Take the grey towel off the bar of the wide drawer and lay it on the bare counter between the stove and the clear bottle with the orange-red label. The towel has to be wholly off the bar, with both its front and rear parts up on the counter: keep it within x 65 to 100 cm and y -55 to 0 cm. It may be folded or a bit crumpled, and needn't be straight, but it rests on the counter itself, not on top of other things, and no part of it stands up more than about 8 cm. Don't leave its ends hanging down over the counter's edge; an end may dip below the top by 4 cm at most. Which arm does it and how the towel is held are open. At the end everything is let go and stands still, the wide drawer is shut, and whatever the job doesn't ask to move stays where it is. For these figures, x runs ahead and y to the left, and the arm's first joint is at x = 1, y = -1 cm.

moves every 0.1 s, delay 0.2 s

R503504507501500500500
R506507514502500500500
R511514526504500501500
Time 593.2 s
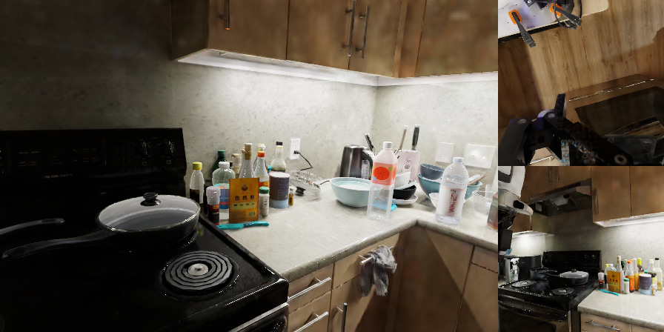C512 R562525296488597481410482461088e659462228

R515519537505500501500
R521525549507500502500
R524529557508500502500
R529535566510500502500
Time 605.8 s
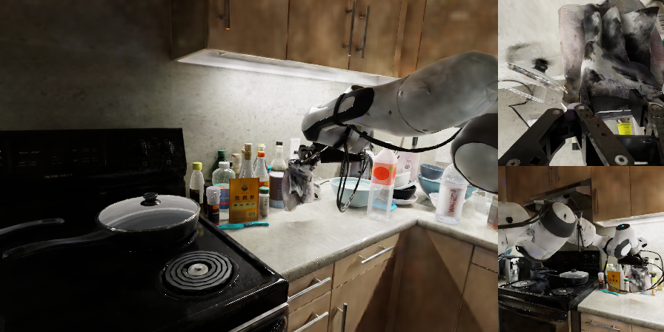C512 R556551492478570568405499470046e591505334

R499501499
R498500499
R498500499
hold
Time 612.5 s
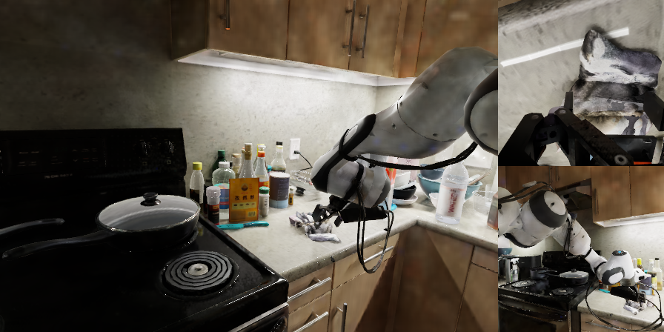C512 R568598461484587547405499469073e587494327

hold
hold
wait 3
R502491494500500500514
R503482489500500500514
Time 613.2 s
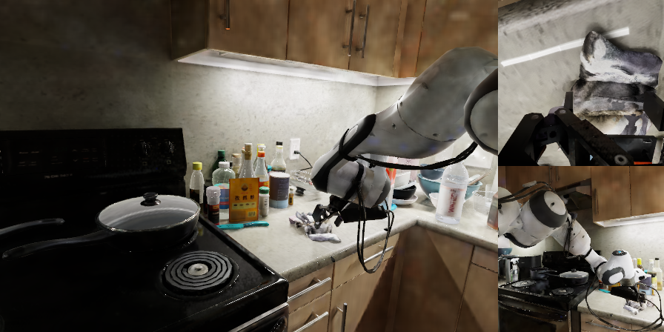C512 R568598461484587547405500469073e587494327

R506467480500500500513
R508453471
R510444463
R512440458
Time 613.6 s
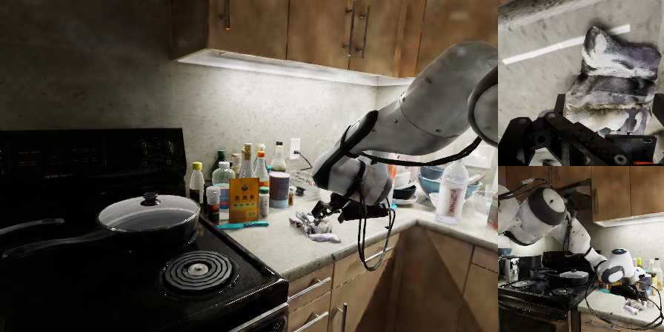C512 R569592460484586549404499470088e588490324

R512447458497499499500
R511457459496499499500
R509474467496500500500
R507488474495500500500
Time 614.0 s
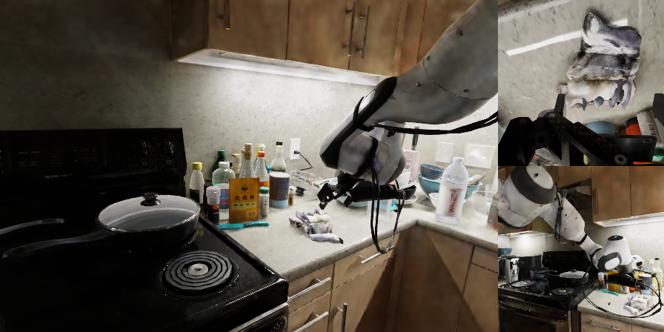C512 R571576454484585551405501469088e589478317

R506497481496500500500
R505501486496500499500
R504500488496500499500
R503499490497500499500
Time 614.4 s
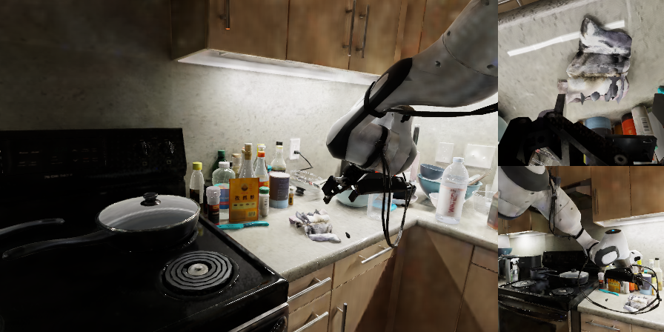C512 R572573450484585550405500469088e591473313

R502497491
R501497494
R501498496
hold
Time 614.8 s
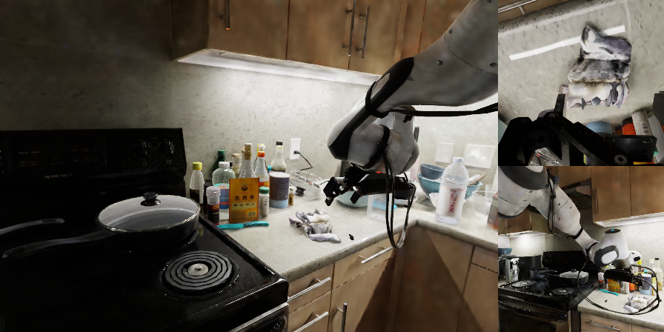C512 R573573448485586548405500469088e591472312

hold
hold
hold
R499500502
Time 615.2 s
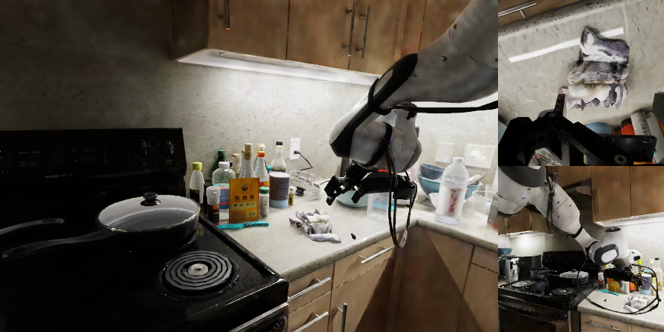C512 R573573447485587547405500469088e591472311

R499500502
R499500502
R499500502
R499500502
R499500502
R499500502
R500500502
R500500502
R500500502
R500500502
R500500502
R500500502
R500501502
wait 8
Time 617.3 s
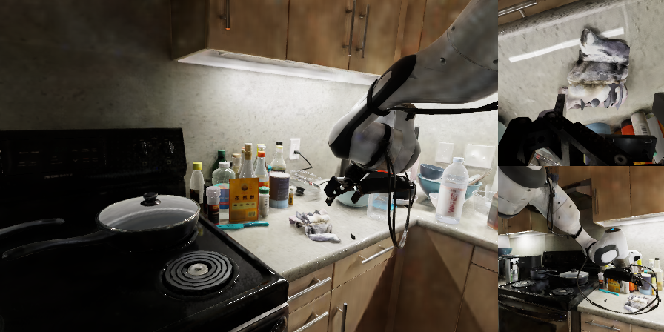C512 R573573447485587547405500469088e591472311

done
